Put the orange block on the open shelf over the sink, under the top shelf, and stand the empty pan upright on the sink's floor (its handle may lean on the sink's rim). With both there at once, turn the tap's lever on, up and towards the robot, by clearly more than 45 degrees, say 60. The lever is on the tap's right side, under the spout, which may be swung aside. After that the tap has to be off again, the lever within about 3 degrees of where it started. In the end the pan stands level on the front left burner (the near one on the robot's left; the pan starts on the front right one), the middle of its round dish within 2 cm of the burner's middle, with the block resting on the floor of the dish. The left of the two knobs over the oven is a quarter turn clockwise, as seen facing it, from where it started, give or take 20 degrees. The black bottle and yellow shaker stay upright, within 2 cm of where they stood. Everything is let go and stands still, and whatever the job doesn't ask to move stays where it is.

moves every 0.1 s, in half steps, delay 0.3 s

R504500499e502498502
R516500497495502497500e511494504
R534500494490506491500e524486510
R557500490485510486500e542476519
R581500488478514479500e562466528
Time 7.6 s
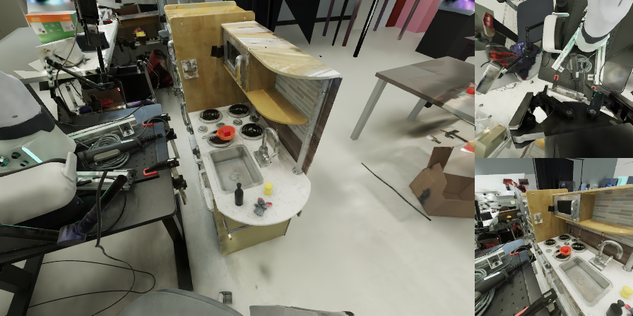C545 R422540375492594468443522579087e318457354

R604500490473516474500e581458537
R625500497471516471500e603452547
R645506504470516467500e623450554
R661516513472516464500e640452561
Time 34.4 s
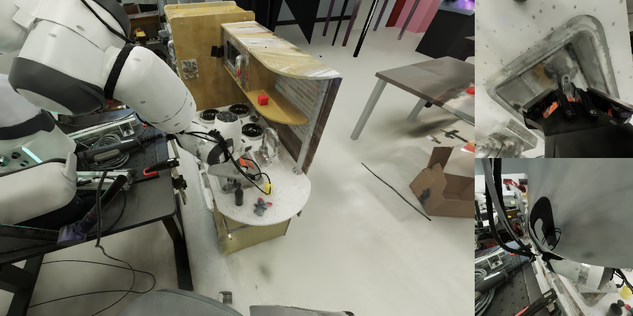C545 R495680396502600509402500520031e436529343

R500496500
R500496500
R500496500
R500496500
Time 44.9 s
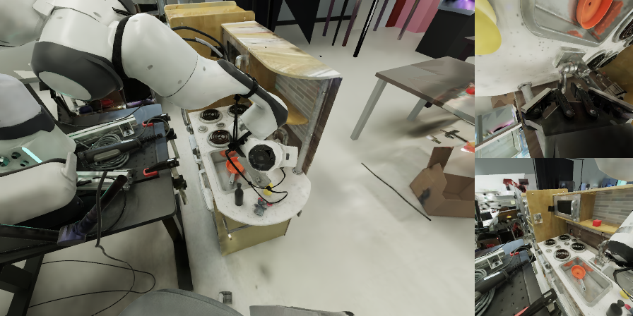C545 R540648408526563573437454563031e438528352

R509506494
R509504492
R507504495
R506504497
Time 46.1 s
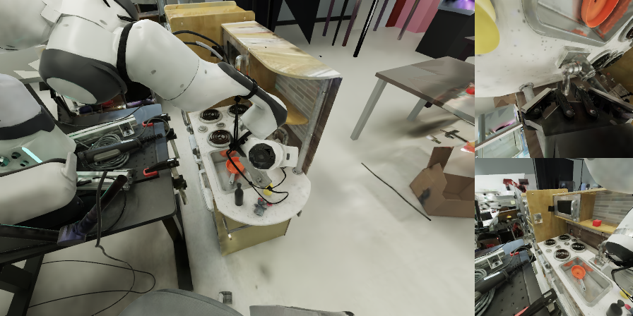C545 R542650408528565571438456565031e438530353

R498498498500498500471
R500500498500500500480
R500500498500500500480
R500500498500500500480
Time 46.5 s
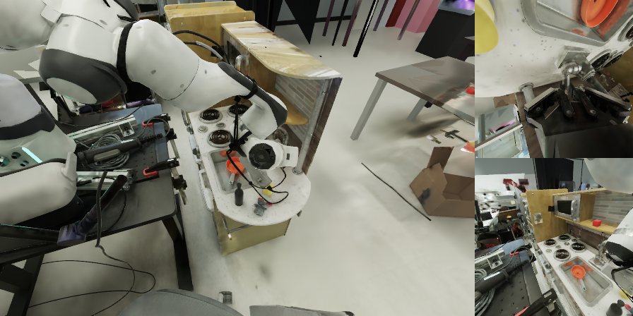C545 R542650409528565571438456564019e438530353

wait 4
R495494495497494492490
R491490493496488487490
R484484491492480477490
R476478488488472467490
R469476485483466462490
R464474482481464461490
R460476480479462459490
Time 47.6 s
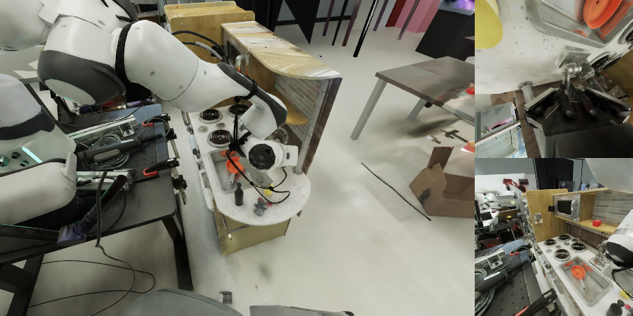C545 R541649408528564572433460562019e438529352

R456478479479462461490
R460482480483470470490
R460486480483470472490
R460488480483470470490
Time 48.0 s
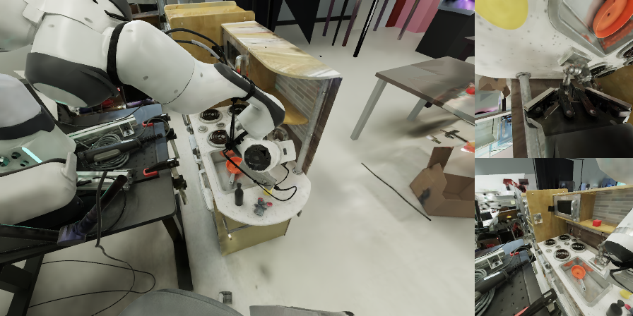C545 R539647408529563572419477553020e437527347

R462490482483472474490
R462492480483470470490
R460494480480468469490
R464496482481474475490
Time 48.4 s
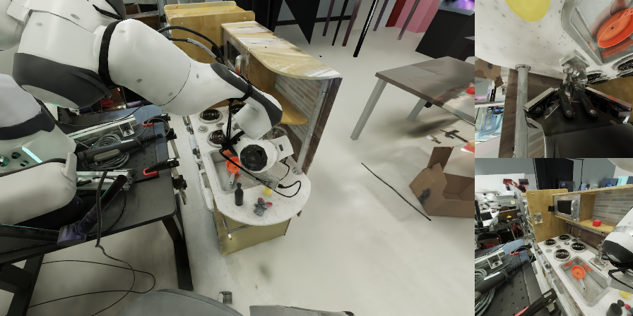C545 R537646407529562573411491544020e436526344

R466496481484476478490
R469498483484478478490
R471498485485482484490
R475498486488486488490
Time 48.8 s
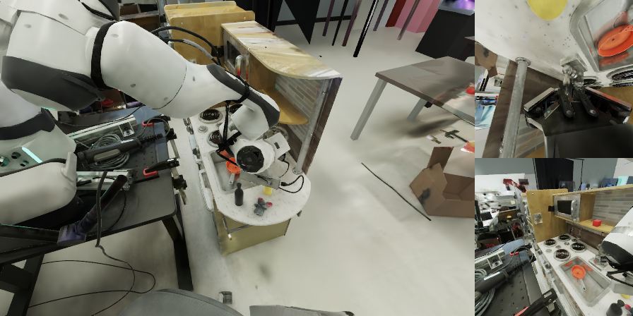C545 R535646406529562573406503535020e435525341

R477498486488490492490
R478498488489490494490
R480498487491492495490
R480498487491492495490
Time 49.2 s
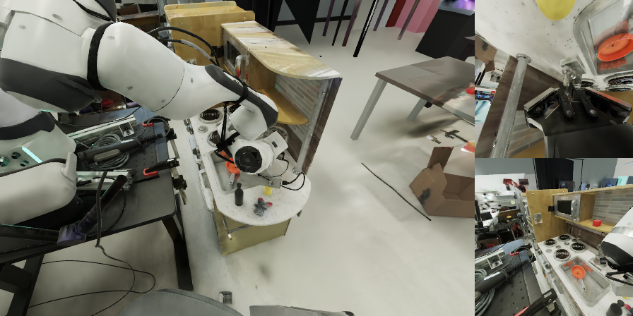C545 R534646405529562573405509530020e434525339

R482498487493494497490
R482498489494496499490
R484498491
R488496492
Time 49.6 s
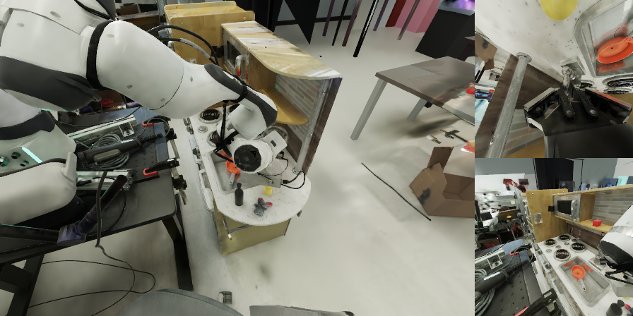C545 R533646405529563572405513527020e434524339

R491496493
R493496495
R495496495
R497496496
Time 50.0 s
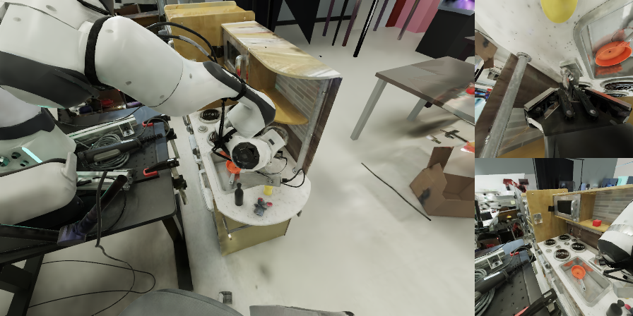C545 R532646405529565571404515525020e434523339

R497496496
R499496496
R499496496
R499496496
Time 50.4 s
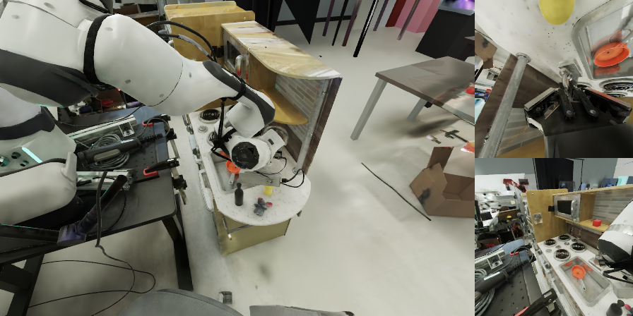C545 R531646404528565570404515525019e434522339

R499496496
R499496496
R499496496
R499496496
R499496496
R499496496503502504514
R499496496503502504507
R499496496503502504507
R501494504505502503500
R501494518507500503500
R502496524507500503500
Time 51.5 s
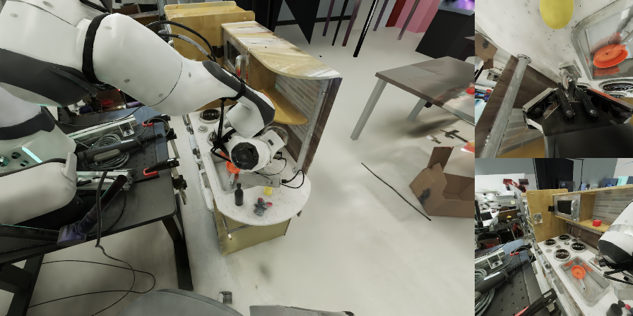C545 R531646402528566570404515525026e434522339

R504498522
R507498517
R508500511
R509500505
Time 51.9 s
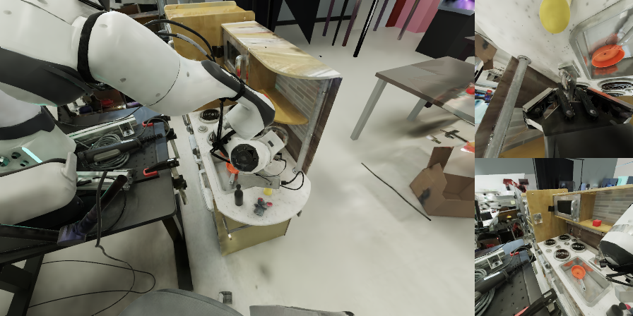C545 R530645402528565571404513525026e434521338

R514500500503508504500
R518500499506512509500
R523500502509520519500
R525504504511524527500
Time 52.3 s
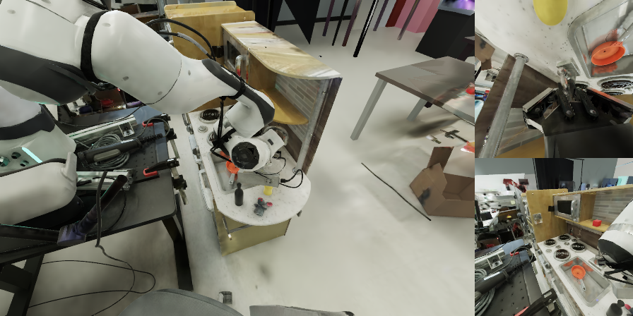C545 R530645404527565571404512525026e434521339

R529510503512528533500
R529514503512530534500
R531516503512532534500
R533518503512532534500
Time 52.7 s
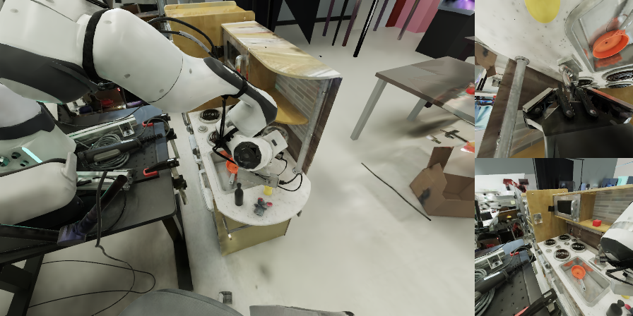C545 R532644405528564572406501535026e435521340

R533524503512532534500
R535530502512532534500
R535540504512534534500
R533544503512532533500
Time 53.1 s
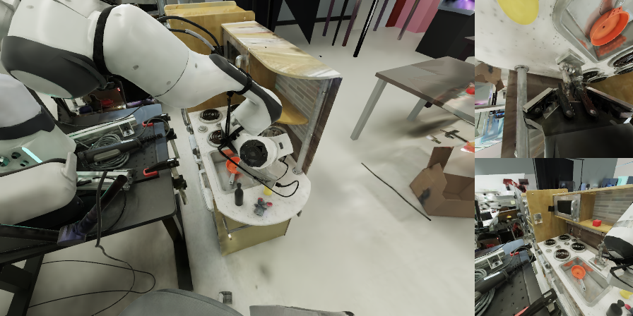C545 R536644406527564572414482548026e436522345

R527542502508524525500
R522542498508520521500
R520540497507518517500
R519540495507518517500
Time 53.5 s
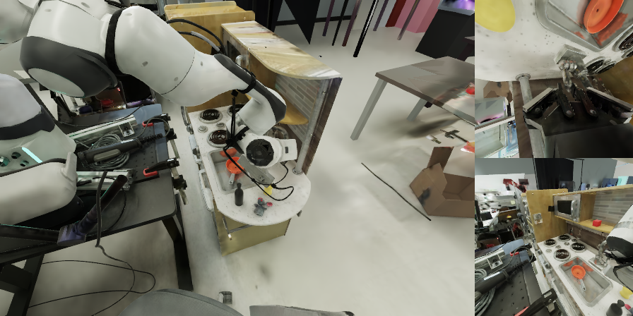C545 R540645408527564572427465559026e437524350

R517540493505516515500
R517542493505516515500
R517542493505516515500
R515538491502512510500
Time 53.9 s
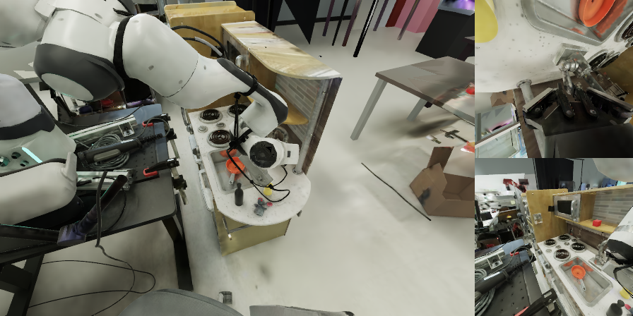C545 R542648409527564572437455563026e438528352

R510534490501508506500
R506530489500506502500
R504526489
R504526487
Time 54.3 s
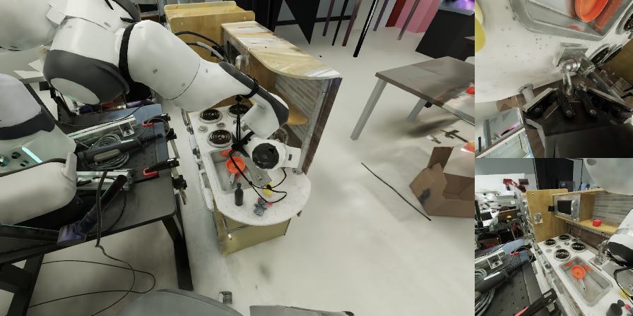C545 R543650410527564572444450566026e438531354

R504524487
R504524487
R502518489
R502516487
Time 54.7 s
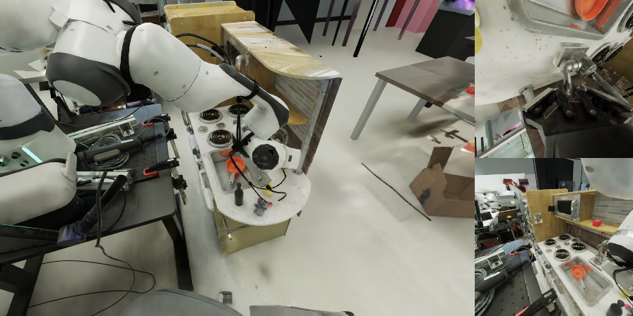C545 R544650410527564572445449566026e438532355

R504516487
R504516487
R504516487
R504514487
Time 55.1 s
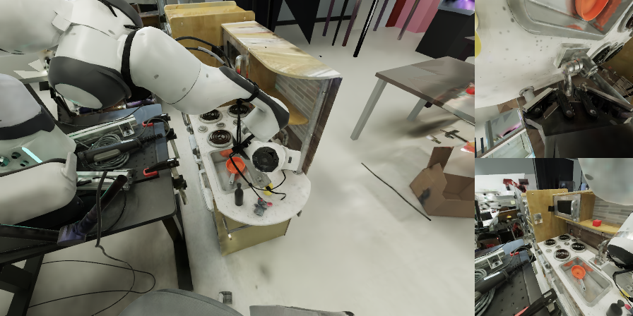C545 R543651410527563573445448565026e438533355

R504514485
R504514485
R504514485
R504514485
R504514485
R504514485494502499516
R504514485494502499516
R502512487496502499513
R501506494498502500505
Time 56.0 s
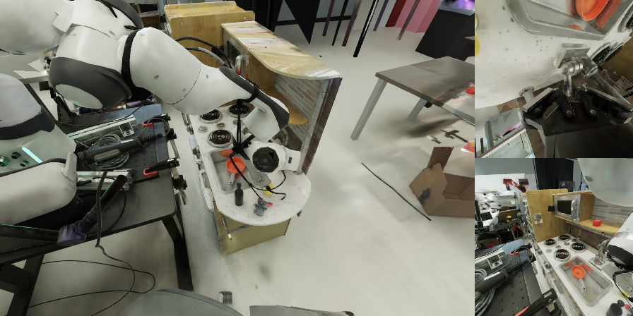C545 R544651410527563573445448565028e438534355

R500500498
hold
hold
hold
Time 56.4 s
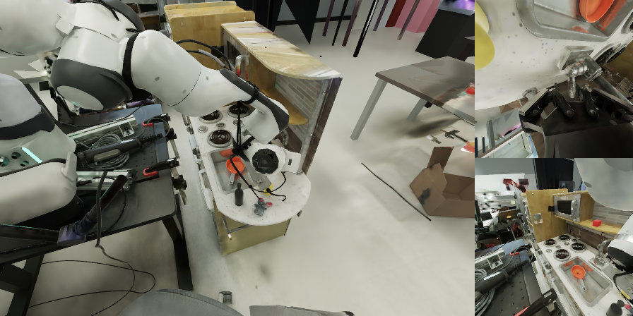C545 R544653408528564572445449566043e438535355

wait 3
R495494505
R490490510
R483476495497498496500
R479464481495494493500
R472446464494490489500
R463430449496486487500
R449418440496488489500
R436408436498490490500
R430412445499492492500
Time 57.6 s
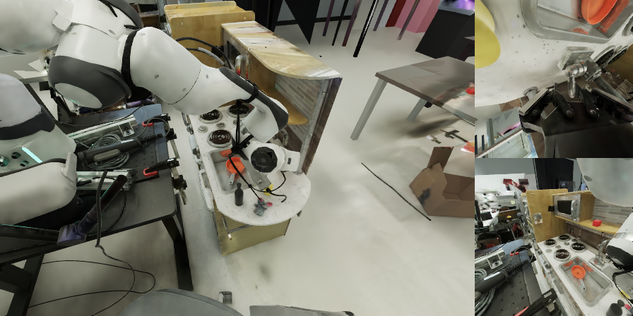C545 R543652407528565571443452567043e438532354

R423416462501492496500
R430430496502490498500
R441444520502490500500
R455456532502490498500
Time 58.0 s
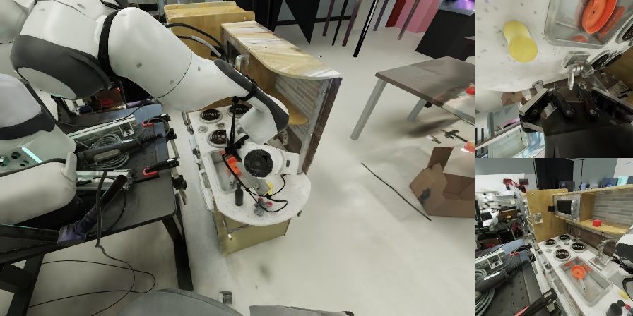C545 R540646396530565569441456567043e436523346

R463462535502490498500
R469464532502492498500
R472464527504492497500
R474466525502494498500
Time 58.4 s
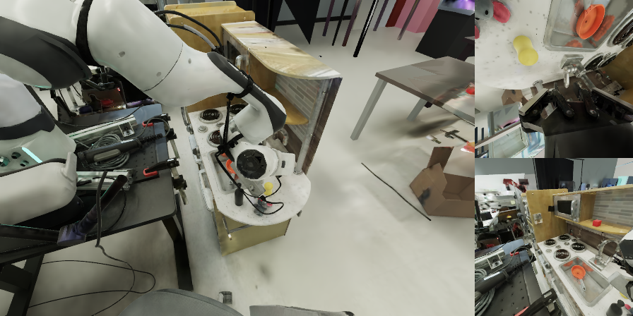C545 R536643393530565570440456567043e435517342

R473478519502494500500
R472494513
R475506508
R485512505
